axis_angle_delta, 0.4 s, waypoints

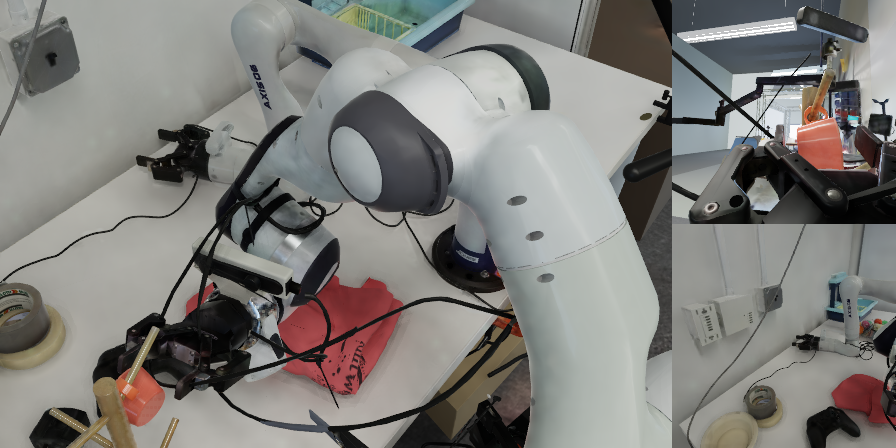R 412 256 285, -37 82 43, 91 41 1, 70. Camera -79 414 974, 55 -47 -69, -65 -76 0

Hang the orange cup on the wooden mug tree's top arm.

position: 2.1 -5.1 -0.3; rotation: 0.77 -0.19 -0.60 0.3; gripper: 7.9
